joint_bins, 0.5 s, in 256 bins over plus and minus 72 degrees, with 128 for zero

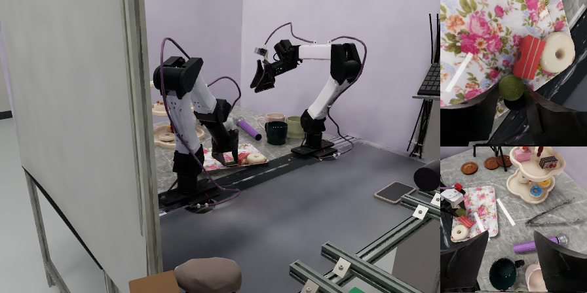R joints -8 57 51 -39 -61 -39, 251 -205 249, 47 81 -35, 86 -50 0, 87. L joints -64 75 25 -5 6 -17, 96 51 31, 16 -57 -80, -77 -58 26, 44. Camera -881 879 583, 73 -58 -36, -62 -78 0

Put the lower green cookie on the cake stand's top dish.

128 128 128 128 128 128 255 128 117 141 101 128 128 113
